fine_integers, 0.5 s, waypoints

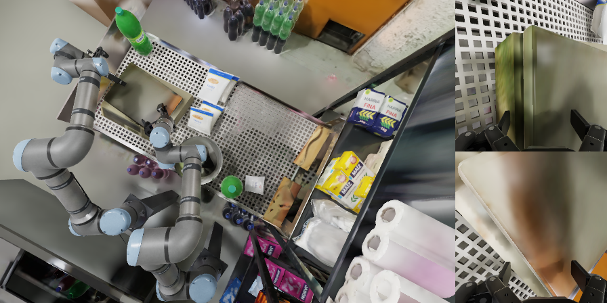R 555 390 113, 39 38 -84, 39 75 53, 87. L 546 696 107, 15 -58 -80, -1 -81 59, 87. Camera 493 -39 1333, 6 5 -100, 58 -81 -1
55530,39033,11250,7264,26640,7127,8726,54577,69611,10727,25034,532,1901,8734

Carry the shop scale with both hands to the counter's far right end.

55515,38888,11443,7248,26631,7142,8760,54449,69899,10470,25031,554,1873,8760
